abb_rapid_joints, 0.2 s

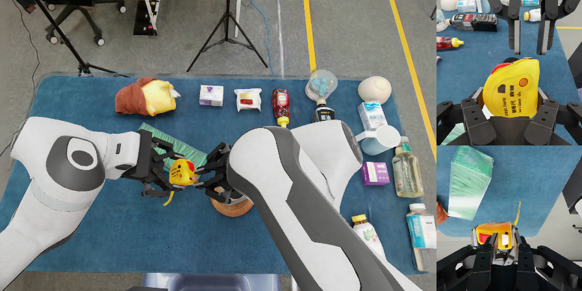R joints 5 -14 15 -144 63 126 21, 396 39 281, -4 70 -71, -100 -6 0, 24. L joints -4 -13 2 -150 -59 125 80, 416 99 236, 5 -71 -71, -100 -7 0, 64. Camera 258 -5 857, 36 2 -93, 7 -100 1
T_ROB_R: MoveAbsJ [5.5,-14.2,15.5,-144.5,63.1,126.2,21.0], vmax, fine, tool0;
T_ROB_R: g_MoveTo 23.6;
T_ROB_L: MoveAbsJ [-4.2,-12.5,1.9,-149.8,-58.6,125.1,79.6], vmax, fine, tool0;
T_ROB_L: g_MoveTo 64.0;

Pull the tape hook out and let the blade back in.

T_ROB_R: MoveAbsJ [5.8,-12.4,15.5,-143.4,62.9,126.4,20.2], vmax, fine, tool0;
T_ROB_R: g_MoveTo 14.7;
T_ROB_L: g_MoveTo 24.0;
